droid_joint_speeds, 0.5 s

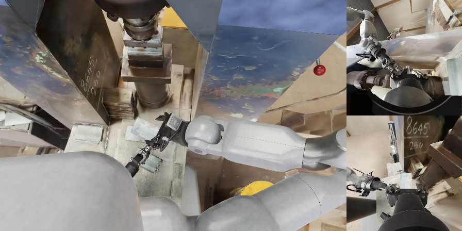R joints 10 18 -80 130 67 -30 8, 334 -81 237, 29 51 -81, 87 -50 -1, 89. L joints 71 -66 24 -80 84 12 -48, 306 -92 203, 68 -70 22, 20 -12 -97, 13. Camera 73 -137 1192, 31 -3 -95, -9 -100 0

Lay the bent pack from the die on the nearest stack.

[0.02, 0.10, -0.08, -0.05, 0.02, 0.06, 0.09, 0.08, 0.00, 0.00, 0.00, 0.00, 0.00, 0.00, 0.00, 1.00]
